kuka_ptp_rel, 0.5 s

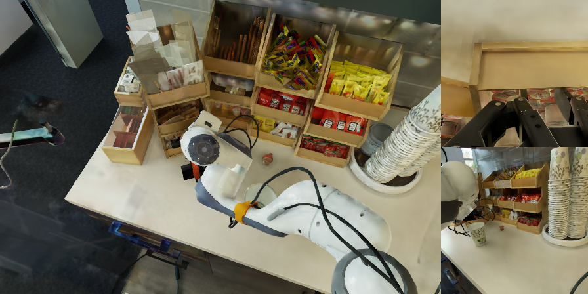R joints 122 -70 -102 -127 -112 143 49, 585 270 46, 50 39 -77, -61 80 1, 36. Camera 133 -9 841, 48 18 -86, 34 -94 -1

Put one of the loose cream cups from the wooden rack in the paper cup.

PTP_REL {A1 0.54, A2 0.21, A3 -0.41, A4 0.57, A5 1.67, A6 -0.16, A7 -0.98}
GRIP(35.5)
